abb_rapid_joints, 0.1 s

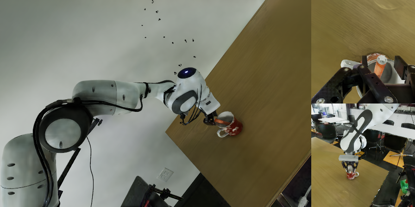R joints -4 55 -1 -94 24 142 53, 637 -6 115, -7 26 -96, 97 23 -1, 49. Camera 355 -511 710, 28 86 -44, 46 -52 -72
MoveAbsJ [-3.5,54.9,-0.9,-93.8,23.8,141.8,53.3], vmax, fine, tool0;
g_MoveTo 48.7;

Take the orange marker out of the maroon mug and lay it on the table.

MoveAbsJ [-3.0,55.2,-1.1,-94.1,23.8,143.1,53.5], vmax, fine, tool0;
